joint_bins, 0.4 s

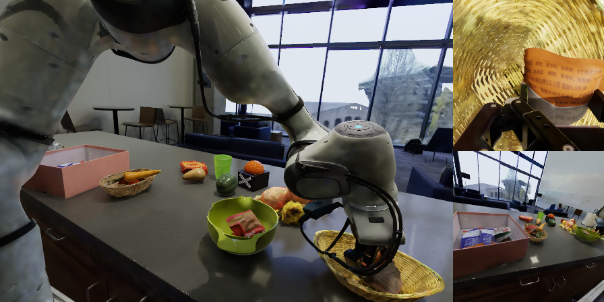R joints -41 31 -15 -112 42 162 41, 388 -589 32, 30 -27 -91, 68 -61 40, 66. Camera -127 -444 382, 89 39 -23, 41 -91 4

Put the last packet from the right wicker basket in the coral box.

128 128 128 128 129 128 128 189
